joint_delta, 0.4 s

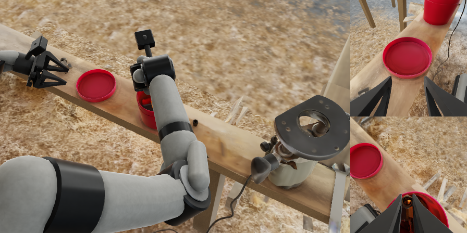R joints -39 21 -45 -88 41 50 -5, 563 6 132, 46 45 -77, 70 -71 0, 15. L joints 4 37 9 -92 10 3 -69, 499 262 59, 44 -77 -47, -87 -50 1, 47. Camera -14 -384 921, 51 27 -82, 47 -88 0

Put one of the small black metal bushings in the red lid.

R510419473550463493509485 L500500500500500500500501
